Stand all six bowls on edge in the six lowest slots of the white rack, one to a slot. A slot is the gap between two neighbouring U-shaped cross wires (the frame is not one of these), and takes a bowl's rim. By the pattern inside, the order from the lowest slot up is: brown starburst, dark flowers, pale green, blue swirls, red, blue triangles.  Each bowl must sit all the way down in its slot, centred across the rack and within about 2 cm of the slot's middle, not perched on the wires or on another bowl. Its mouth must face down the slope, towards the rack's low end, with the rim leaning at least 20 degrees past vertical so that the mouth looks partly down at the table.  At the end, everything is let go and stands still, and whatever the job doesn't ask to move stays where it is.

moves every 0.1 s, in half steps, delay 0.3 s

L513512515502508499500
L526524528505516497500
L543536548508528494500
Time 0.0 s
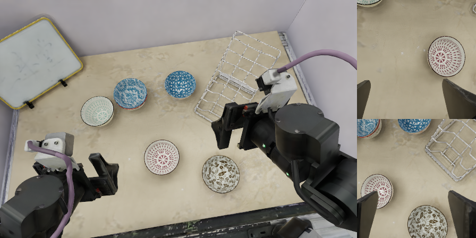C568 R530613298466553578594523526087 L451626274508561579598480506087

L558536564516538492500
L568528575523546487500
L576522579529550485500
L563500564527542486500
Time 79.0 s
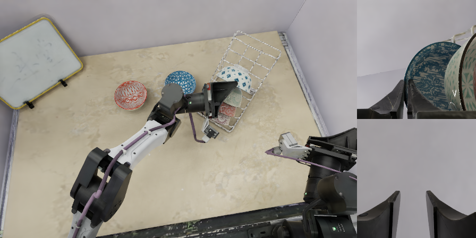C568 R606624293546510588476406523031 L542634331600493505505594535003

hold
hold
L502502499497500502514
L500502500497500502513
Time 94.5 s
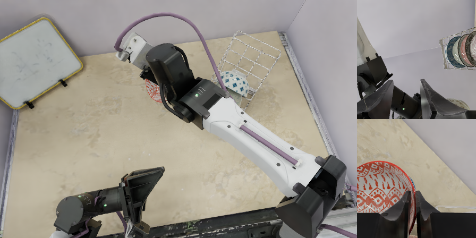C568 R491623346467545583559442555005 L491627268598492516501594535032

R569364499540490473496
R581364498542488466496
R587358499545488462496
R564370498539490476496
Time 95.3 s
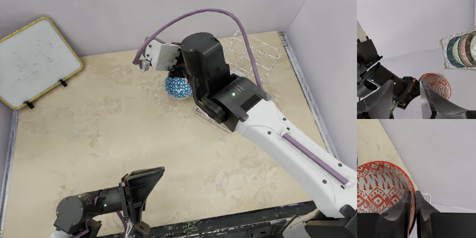C568 R510608347473539588528416546005 L491627268598492516501594535032

R585366493550482464496
R581380488552480462496
R579396485551478461496
R575418483549478462496
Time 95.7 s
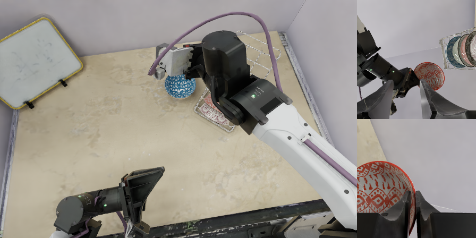C568 R521604348474537589506408540005 L491627268598492516501594535032

R566428484549480465496
R545426484544482475496
R529424485543482481496
R518420488541484486496
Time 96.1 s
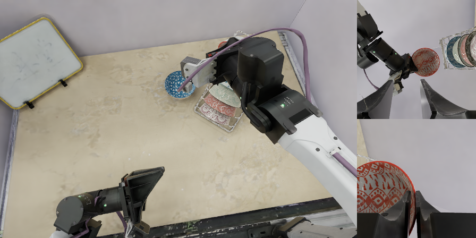C568 R535605346474534590483406531005 L491627268598492516501594535032

R518424488541486489496
R518422488538490491496
R515418490535490495496
R510416490535492498496
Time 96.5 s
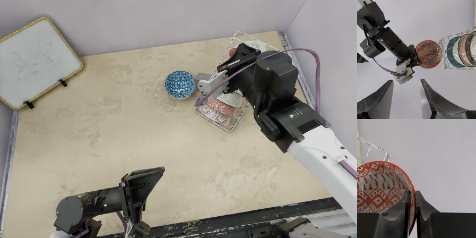C568 R539609345472533590470408524005 L491627268598492516501594535032

R510416490535492498496
R510420490533494499496
R512422489533494499496
R510420490532494500496
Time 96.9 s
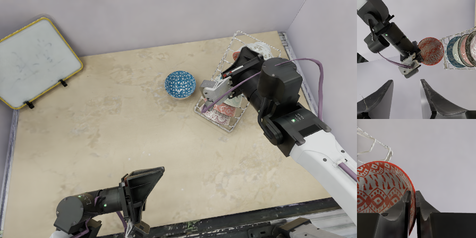C568 R542611345470532590465409521005 L491627268598492516501594535032

R509414492533494502496
R504408492531496503496
R502406492531496506496
R502406492529496504496
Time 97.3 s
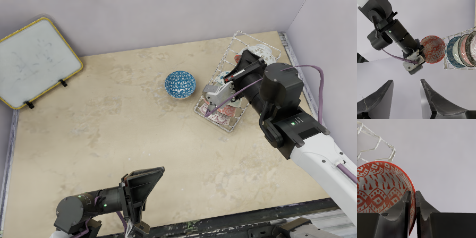C568 R543613345470532590462409519005 L491627268598492516501594535032

R502408492528498505496
R503408491528498505496
R502414492528498505496
R502432496522498504496
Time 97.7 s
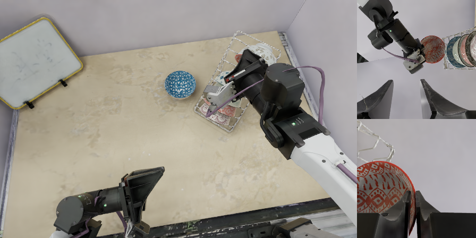C568 R543612345469530590462409517005 L491627268598492516501594535032

R498460501514498503496
R499488506
R499502506
R498504504
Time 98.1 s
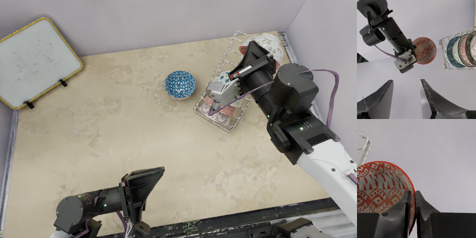C568 R544601343468518593464407506005 L491627268598492516501594535032

R498504504
R498504504
R498506504
R498508504
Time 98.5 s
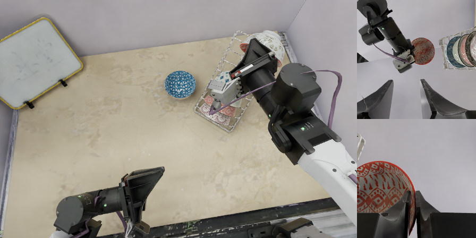C568 R544601344468517593464407505005 L491627268598492516501594535032

R498512504
R498512504
R498510501
R500506500
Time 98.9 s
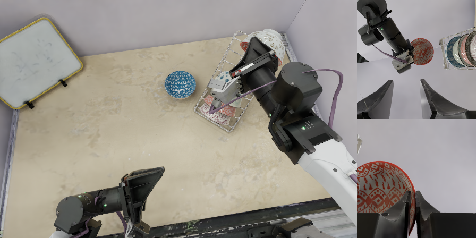C568 R543600344467517593464407504005 L491627268598492516501594535032

hold
hold
hold
hold
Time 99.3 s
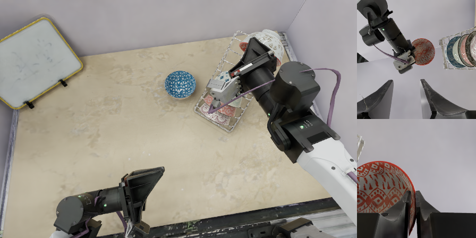C568 R543601344468518593464407505005 L491627268598492516501594535032

hold
hold
hold
R493494500506496508496
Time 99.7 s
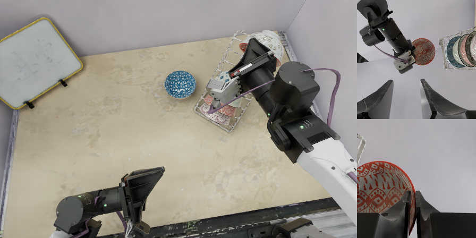C568 R543602344467518593464407506005 L491627268598492516501594535032

R485490503511492517496
R479484505517488522496
R476484507521486527496
R476514507521486527496
R476538507519486528496
R482562505520488523496
R487572502522490519496
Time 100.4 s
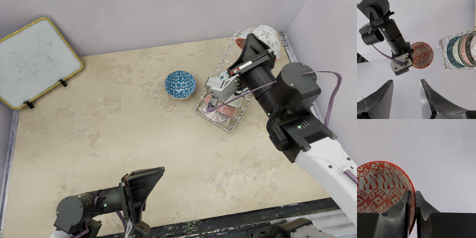C568 R540598345461507592473404496005 L491627268598492516501594535032

R496572501519496506496
R504562499515500497496
R511536498513502494496
R511524495513502494496
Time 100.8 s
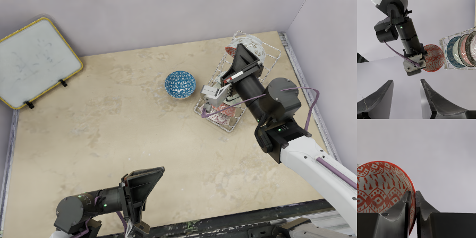C568 R537613347456501590480402492005 L491627268598492516501594535032

R509526496513502494496
R507526496509500496496
R503536491505502494496
R502532484505502494496
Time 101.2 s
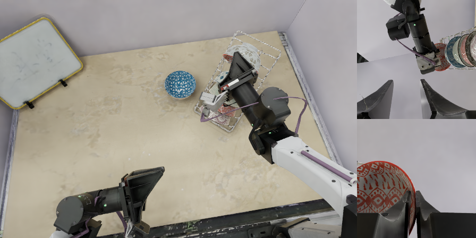C568 R538618348457499590478403489005 L491627268598492516501594535032

R503526483504504495496
R502530484
R500532486499502496496
R498536487
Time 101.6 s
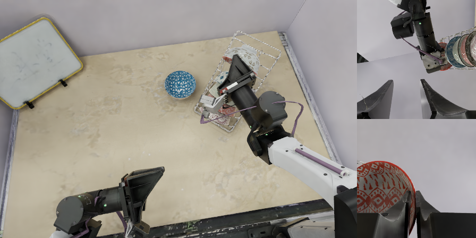C568 R538621347457498590477404487005 L491627268598492516501594535032

R495540486495500496496
R494544485494500495496
R493548486492500496496
R493544486492500496496
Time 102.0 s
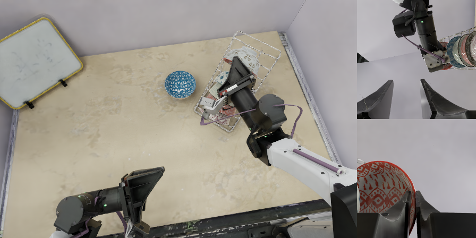C568 R538622347457497590477404485005 L491627268598492516501594535032

R494536487495500496496
R495534489495500496496
R495534489495500496496
R495534489495500496496
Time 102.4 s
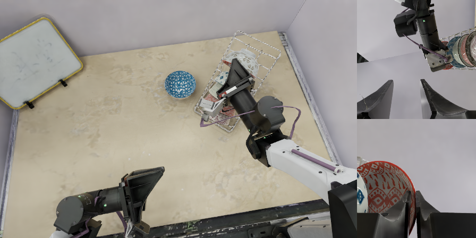C568 R538623347457498590476404486005 L491627268598492516501594535032

R495534489495502496496
R496530491495502496496
R498516494
R502504499
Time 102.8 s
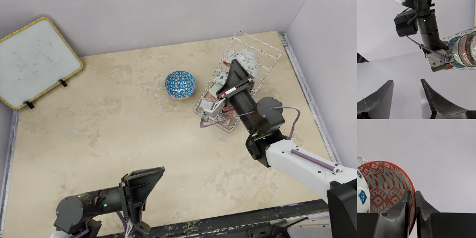C568 R537626346457499590476404487005 L491627268598492516501594535032

hold
hold
hold
R503498501500500500514
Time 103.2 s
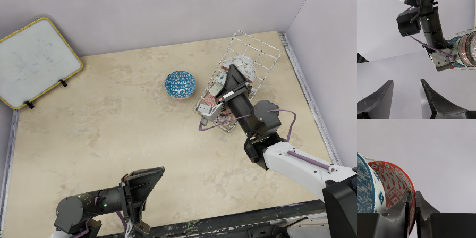C568 R537628345457501590475404489005 L491627268598492516501594535032

R503498501500500500511
R503498501500500500509
hold
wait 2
R495508496
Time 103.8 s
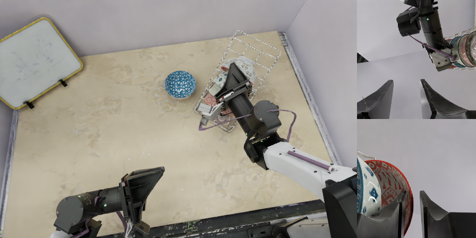C568 R537628345458501591474404489016 L491627268598492516501594535032

R493516493
R487524485
R480528477
R475532471
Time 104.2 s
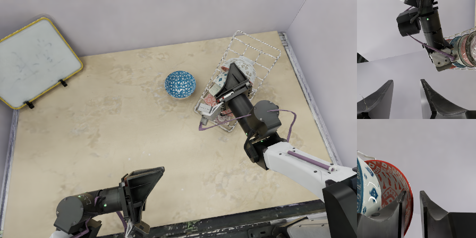C568 R537628345458501591474404489016 L491627268598492516501594535032

R473526468
R471522464
R467520462
R490506471496502505500
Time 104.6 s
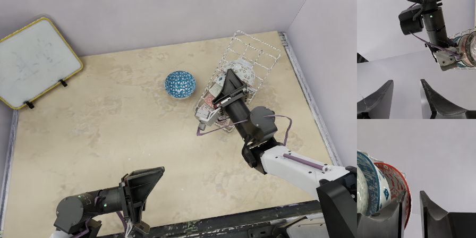C568 R535632341457501590474404489016 L491627268598492516501594535032

R511496480492504506500
R540494487485510506484
R550488488481510508484
R543518492482510505492
